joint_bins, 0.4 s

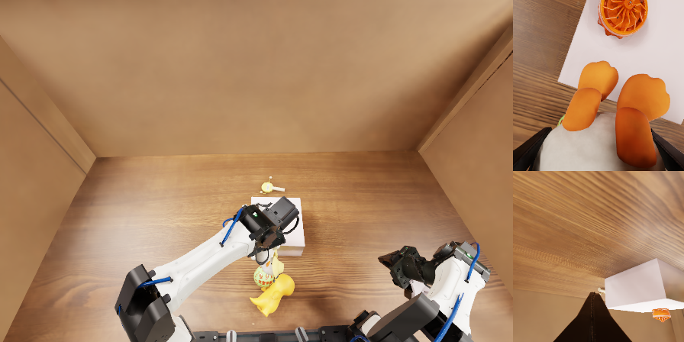R joints -56 71 49 -67 -36 90, 186 -350 138, 49 33 -81, -56 83 0, 0. L joints -50 92 81 -64 -12 -67, 246 10 180, 31 -5 -95, 29 -95 15, 67. Camera -41 42 873, 62 -2 -78, -4 -100 0

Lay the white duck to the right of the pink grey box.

128 128 128 128 128 128 0 108 153 154 125 125 122 167
